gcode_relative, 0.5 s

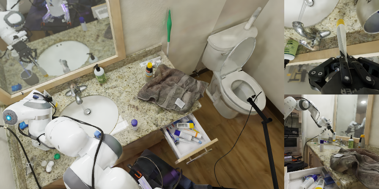R 137 809 176, 49 43 -76, -66 75 0, 5. Camera 79 71 1151, 37 26 -89, 58 -81 0

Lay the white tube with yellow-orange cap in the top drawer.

G91 G1 X-14.5 Y-27.5 Z50.9 A0.0 B0.0 C0.0 S0.2
